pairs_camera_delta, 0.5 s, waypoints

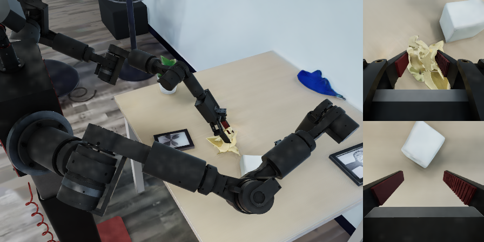R 326 178 1130, -12 59 80, 87 -32 36, 86. L 196 64 1329, 55 71 44, -26 64 -72, 54. Camera 985, 0 -75 -66

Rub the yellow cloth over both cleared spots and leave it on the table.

R: position x=+0 y=+0 z=+0 | L: position x=+18 y=-38 z=+45 rotation rx=+0.5 ry=+0.1 rz=+0.0 grip=-4
